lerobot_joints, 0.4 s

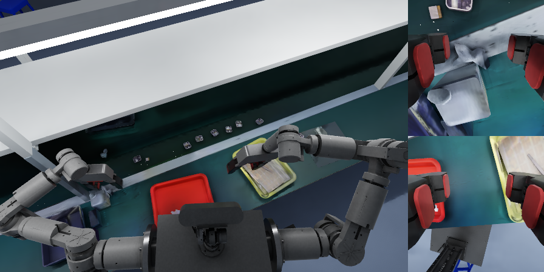R joints 33 66 0 -104 -66 -82 -107, 387 -173 194, 17 20 -96, 17 -97 -17, 106. L joints -140 -21 148 -121 -71 87 -47, 392 531 37, 12 0 -99, -5 -100 0, 106. Camera -115 13 1293, 53 -1 -85, -5 -100 -2
{"right_j1.pos": 33.0, "right_j2.pos": 66.3, "right_j3.pos": 0.0, "right_j4.pos": -104.3, "right_j5.pos": -65.7, "right_j6.pos": -81.6, "right_j7.pos": -107.2, "right_grip.pos": 100, "left_j1.pos": -139.8, "left_j2.pos": -20.6, "left_j3.pos": 147.6, "left_j4.pos": -120.9, "left_j5.pos": -70.7, "left_j6.pos": 87.3, "left_j7.pos": -47.5, "left_grip.pos": 100}

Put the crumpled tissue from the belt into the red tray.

{"right_j1.pos": 33.0, "right_j2.pos": 66.3, "right_j3.pos": 0.0, "right_j4.pos": -104.3, "right_j5.pos": -65.7, "right_j6.pos": -81.6, "right_j7.pos": -107.2, "right_grip.pos": 100, "left_j1.pos": -139.2, "left_j2.pos": -24.7, "left_j3.pos": 146.9, "left_j4.pos": -120.2, "left_j5.pos": -69.6, "left_j6.pos": 90.4, "left_j7.pos": -49.4, "left_grip.pos": 100}
